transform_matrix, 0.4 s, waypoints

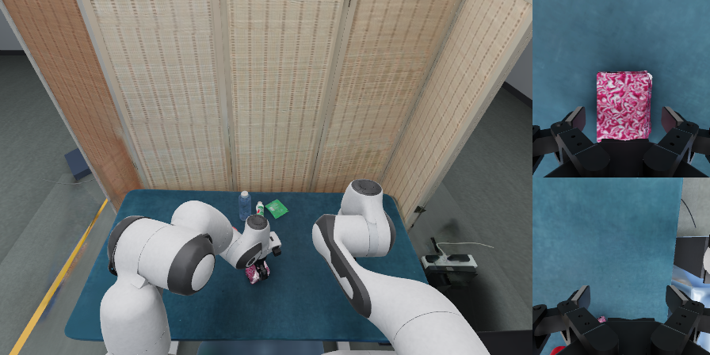R 328 -253 303, 0 -3 -100, -100 -1 0, 85. L 417 17 38, 1 0 -100, -91 -42 -1, 85. Camera -113 8 1100, 71 -2 -71, -1 -100 2
right matrix: 0.013 -1.000 0.005 0.328 -1.000 -0.013 -0.027 -0.253 0.027 -0.004 -1.000 0.303; gripper: 0.085
left matrix: 0.416 -0.909 0.008 0.417 -0.909 -0.416 0.004 0.017 -0.001 -0.009 -1.000 0.038; gripper: 0.085

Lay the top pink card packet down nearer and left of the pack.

left matrix: 0.417 -0.909 0.003 0.418 -0.909 -0.417 0.000 0.015 0.001 -0.002 -1.000 0.032
